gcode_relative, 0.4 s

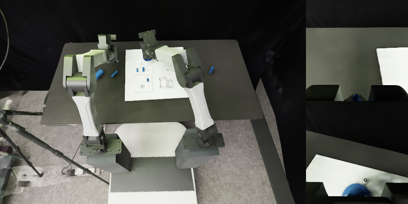R 553 -2 34, 77 21 -61, 26 -97 0, 29. L 514 205 40, 71 -3 -71, -5 -100 0, 10. Camera -192 2 830, 46 -2 -89, -6 -100 -1

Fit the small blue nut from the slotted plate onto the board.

T1 G91 G1 X0.0 Y0.0 Z0.0 A0.0 B0.0 C0.0 S44.5
T2 G91 G1 X0.7 Y-0.2 Z0.2 A0.0 B0.0 C0.0 S0.0
